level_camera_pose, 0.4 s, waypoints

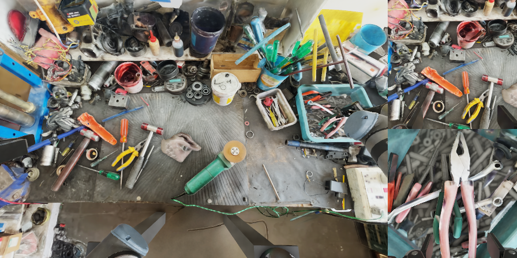R 580 701 226, -7 98 17, 57 17 -80, 66. L -371 367 88, 2 87 49, 100 -1 -2, 88. Camera 795, -1 96 28, 100 1 0
R645675307493598517557517420066 L407592272502587549600499498088

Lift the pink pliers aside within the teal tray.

R646683310485597521557526422067
